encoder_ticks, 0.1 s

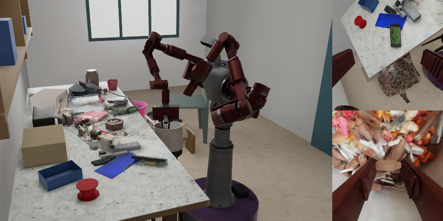R joints 33 92 -23 -94 112 67 13, 334 -60 -12, 0 0 -100, 96 -29 0, 32. L joints -33 51 -46 -115 -98 127 -37, 380 376 359, 56 -2 -83, -52 -78 -34, 92. Camera 962 1676 790, -32 -88 -34, -94 34 0
2423,3090,1782,982,3321,2806,2192,32,1671,2625,1525,735,929,3494,1630,92

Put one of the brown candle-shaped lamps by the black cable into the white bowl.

2423,3090,1782,983,3321,2806,2192,26,1671,2623,1524,738,931,3494,1635,92
